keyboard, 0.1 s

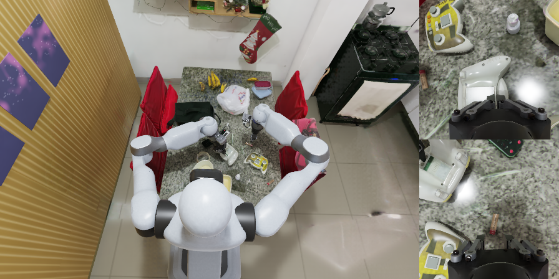R 288 1221 711, 1 100 6, 27 -6 96, 31. L 115 1252 624, 35 93 -9, -71 20 -67, 3. Camera 1306, 1 86 50, 100 -2 0

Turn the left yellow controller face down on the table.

R> f4 k1 x1 L> x3
